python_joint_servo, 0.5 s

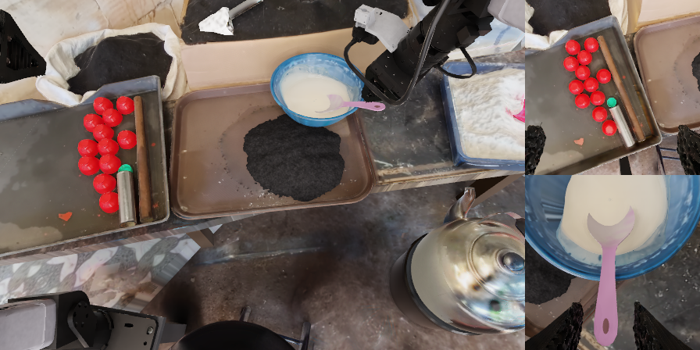R joints 20 125 116 -66 -16 -33, 442 -101 131, 15 34 -93, 82 -57 -7, 37. L joints 13 77 99 -83 6 11, 276 361 316, 49 2 -87, 1 -100 -2, 94. Camera 54 2 551, 43 14 -89, 15 -99 -8
right.servo_j([0.347, 2.176, 2.029, -1.145, -0.274, -0.578])
right.gripper.move(0.037)
left.servo_j([0.232, 1.337, 1.736, -1.456, 0.099, 0.200])
left.gripper.move(0.094)

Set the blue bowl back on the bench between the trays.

right.servo_j([0.529, 2.123, 2.089, -1.198, -0.007, -0.680])
right.gripper.move(0.042)
